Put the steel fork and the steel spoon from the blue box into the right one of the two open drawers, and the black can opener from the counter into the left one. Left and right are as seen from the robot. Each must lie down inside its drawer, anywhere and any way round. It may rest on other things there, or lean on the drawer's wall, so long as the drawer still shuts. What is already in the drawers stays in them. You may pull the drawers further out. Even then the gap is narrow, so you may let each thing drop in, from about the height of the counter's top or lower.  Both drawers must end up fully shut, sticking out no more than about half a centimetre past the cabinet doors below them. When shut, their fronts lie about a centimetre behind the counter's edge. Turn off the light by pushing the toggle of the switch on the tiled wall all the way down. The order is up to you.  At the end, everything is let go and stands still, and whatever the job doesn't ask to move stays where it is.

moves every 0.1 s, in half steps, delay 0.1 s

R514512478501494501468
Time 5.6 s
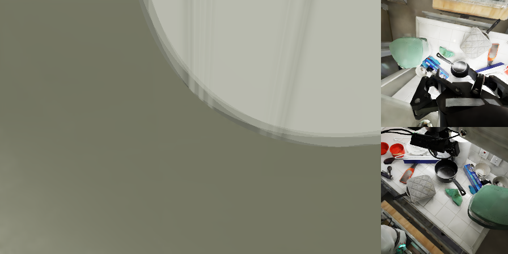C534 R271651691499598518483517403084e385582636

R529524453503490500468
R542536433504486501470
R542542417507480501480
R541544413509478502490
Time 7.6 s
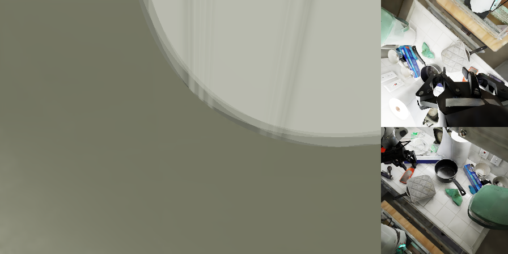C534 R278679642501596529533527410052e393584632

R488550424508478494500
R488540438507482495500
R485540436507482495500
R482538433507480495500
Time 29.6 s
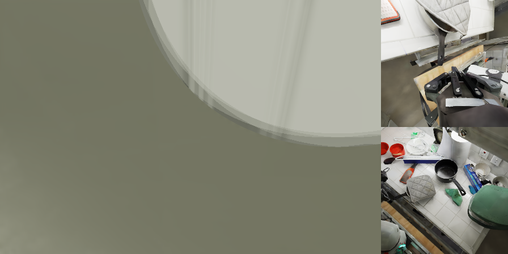C534 R321731614521583552554446565000e362582629

R509506583509496508500
R507520582508498510500
R503532581506498511500
R502544591508498510500
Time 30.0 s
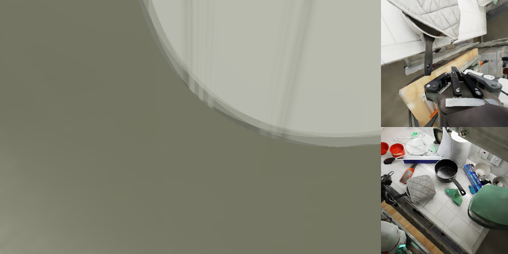C534 R323732627519579559554442561000e364582630

R505538569503500506500
R506554559
R504568552
R503580556494500503500
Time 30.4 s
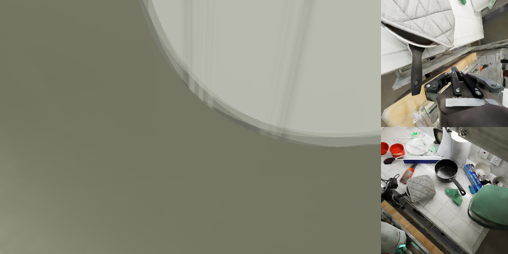C534 R322737638515577562556441559000e359583632

R512570540493502499500
R514576521480498501500
R511574502471494506500
R507570498468490509500
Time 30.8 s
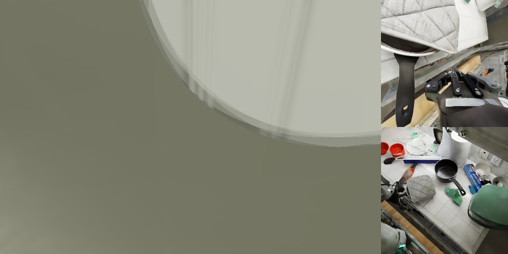C534 R321744644513578561556443561000e349585634

R514560491467490510500
R516550482465490509500
R519542476466490507500
R520530478473492506500
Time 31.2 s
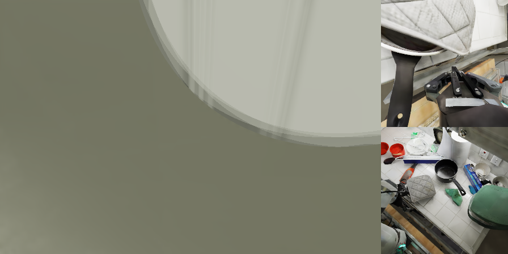C534 R319753643503587549554457573000e343586638

R520524478476494503500
R520520475478494504500
R520520472475494504500
R520520472473492506500
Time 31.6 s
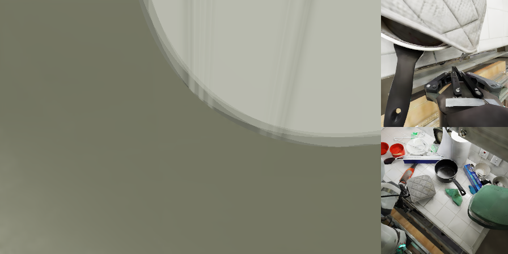C534 R319755642497591542552465578000e341587641

R523520475475494504500
R524514479480498501500
R525510482484500497500
R523506483488500495500
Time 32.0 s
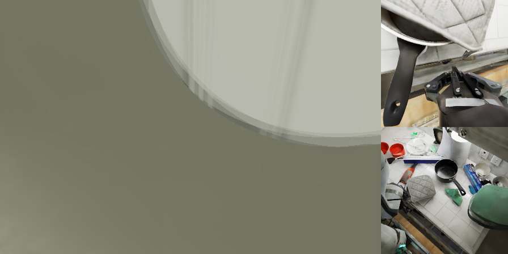C534 R319757640492593536550472582000e339588642

R520506483488500495500
R522504485490502496500
R521504486490502496500
R519504491493502496500
